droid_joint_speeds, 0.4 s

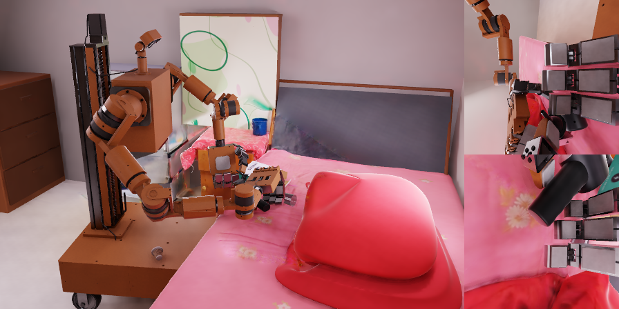R joints 142 -61 -133 -57 -36 -63 75, 510 -167 54, 6 -1 -100, -90 -43 -6, 16, tips -136 -52 131, -145 -102 120, -102 -110 109, -64 -122 100. L joints -145 -100 -28 82 -42 -108 2, 412 -76 145, 39 -90 19, -56 -40 -73, 9, tips -136 68 120, -115 86 113, -82 103 112, -59 127 101. Camera 570 -1773 860, -10 93 -34, 99 11 0

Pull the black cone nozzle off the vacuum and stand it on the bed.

[0.00, 0.00, 0.00, 0.00, -0.01, 0.01, 0.01, 0.88, 0.000, 0.000, 0.000, 0.000, 0.000, 0.000, 0.000, 0.000, 0.000, 0.000, 0.000, 0.000, 0.08, 0.05, -0.10, 0.02, -0.20, 0.05, -0.33, 0.94, 0.000, 0.000, 0.000, 0.000, 0.000, 0.000, 0.000, 0.000, 0.000, 0.000, 0.000, 0.000]
